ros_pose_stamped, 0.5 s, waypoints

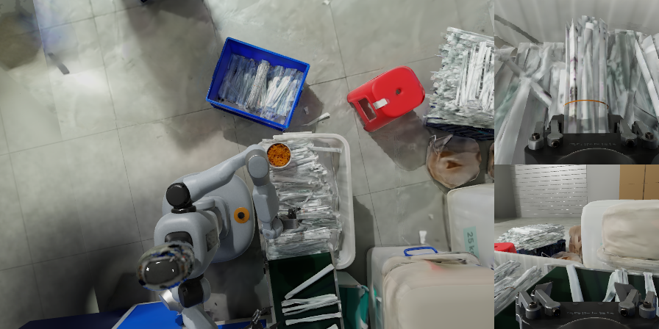R 318 -438 595, 92 34 -22, 34 -94 -4, 82. L 525 -8 424, 56 0 -83, 1 -100 0, 54. Camera 343 285 2004, -4 0 -100, 99 -14 -4
right_pose: {position: {x: 0.3184, y: -0.4379, z: 0.5953}, orientation: {x: -0.771, y: -0.120, z: -0.613, w: 0.123}}
right_gripper: {position: 0.0815}
left_pose: {position: {x: 0.5246, y: -0.0078, z: 0.4239}, orientation: {x: -0.955, y: -0.004, z: -0.295, w: 0.000}}
left_gripper: {position: 0.0536}

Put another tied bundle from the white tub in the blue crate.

right_pose: {position: {x: 0.4223, y: -0.3465, z: 0.6065}, orientation: {x: -0.724, y: 0.042, z: -0.651, w: 0.223}}
right_gripper: {position: 0.0747}
left_pose: {position: {x: 0.5364, y: 0.0626, z: 0.5400}, orientation: {x: -0.929, y: -0.071, z: -0.363, w: 0.011}}
left_gripper: {position: 0.0124}
